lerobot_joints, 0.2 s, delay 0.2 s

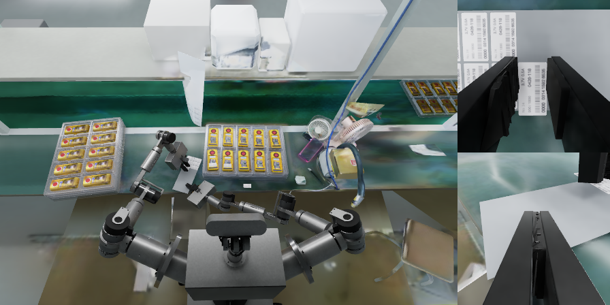R joints 158 -115 -135 -34 -9 21 49, 405 235 20, 58 71 -40, 77 -64 0, 0. L joints 22 84 -81 -43 -45 96 80, 522 255 33, -11 -32 -94, -95 31 1, 22. Camera -180 31 1315, 53 -2 -85, -2 -100 1
{"right_j1.pos": 158.0, "right_j2.pos": -114.8, "right_j3.pos": -134.6, "right_j4.pos": -34.4, "right_j5.pos": -8.9, "right_j6.pos": 21.4, "right_j7.pos": 48.5, "right_grip.pos": 0, "left_j1.pos": 22.3, "left_j2.pos": 84.1, "left_j3.pos": -81.1, "left_j4.pos": -43.4, "left_j5.pos": -44.6, "left_j6.pos": 95.8, "left_j7.pos": 79.9, "left_grip.pos": 31}

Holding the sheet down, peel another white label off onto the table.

{"right_j1.pos": 158.0, "right_j2.pos": -114.8, "right_j3.pos": -134.6, "right_j4.pos": -34.4, "right_j5.pos": -8.9, "right_j6.pos": 21.4, "right_j7.pos": 48.5, "right_grip.pos": 0, "left_j1.pos": 16.6, "left_j2.pos": 84.5, "left_j3.pos": -78.1, "left_j4.pos": -50.1, "left_j5.pos": -47.8, "left_j6.pos": 103.0, "left_j7.pos": 67.7, "left_grip.pos": 29}
